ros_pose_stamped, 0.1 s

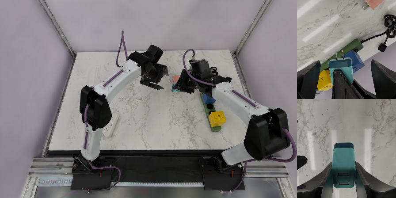R 361 -113 152, 58 41 -70, 0 -86 -50, 27. L 390 -38 171, 32 -29 -90, 83 -37 41, 68. Camera -111 15 855, 50 3 -87, 1 -100 -3
right_pose: {position: {x: 0.3610, y: -0.1128, z: 0.1521}, orientation: {x: -0.919, y: 0.081, z: -0.296, w: 0.248}}
right_gripper: {position: 0.0272}
left_pose: {position: {x: 0.3896, y: -0.0379, z: 0.1706}, orientation: {x: 0.825, y: 0.520, z: 0.062, w: 0.212}}
left_gripper: {position: 0.0683}

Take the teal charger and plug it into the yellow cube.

right_pose: {position: {x: 0.3244, y: -0.1538, z: 0.1515}, orientation: {x: -0.949, y: 0.051, z: -0.240, w: 0.198}}
right_gripper: {position: 0.0000}
left_pose: {position: {x: 0.3862, y: -0.0346, z: 0.1837}, orientation: {x: 0.824, y: 0.519, z: 0.064, w: 0.219}}
left_gripper: {position: 0.0691}
